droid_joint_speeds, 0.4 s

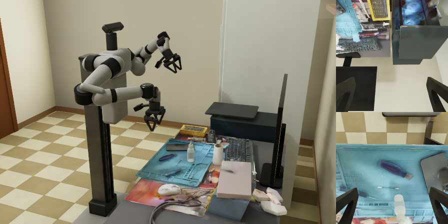R joints -5 73 -7 -142 -24 -51 -91, 305 -175 184, 1 2 -100, 0 100 2, 89. L joints 47 79 109 -140 21 -68 -91, 284 250 380, 57 0 -82, 1 100 0, 89. Camera 900 -1663 843, -31 89 -34, 94 33 0

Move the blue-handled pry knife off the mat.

[0.00, 0.00, 0.00, 0.00, 0.00, 0.00, 0.00, 0.01, -0.21, -0.12, -0.39, 0.15, -0.20, 0.08, 0.06, 0.01]
